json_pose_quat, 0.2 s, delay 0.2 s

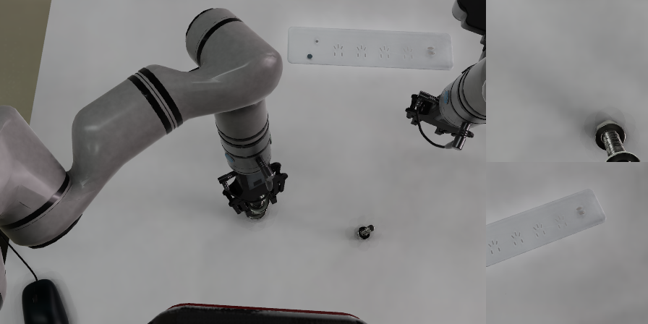R 384 -244 152, 22 -9 -97, -38 -93 0, 28. L 277 -9 84, -21 -12 -97, 50 -87 0, 35. Camera 125 8 801, 28 1 -96, 4 -100 0
{"right": {"position": [0.384, -0.244, 0.152], "rotation": [0.024, 0.974, -0.190, 0.118], "gripper": 0.028}, "left": {"position": [0.277, -0.009, 0.084], "rotation": [0.032, 0.959, 0.257, -0.118], "gripper": 0.035}}

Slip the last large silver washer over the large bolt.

{"right": {"gripper": 0.029}, "left": {"position": [0.278, -0.008, 0.079], "gripper": 0.030}}
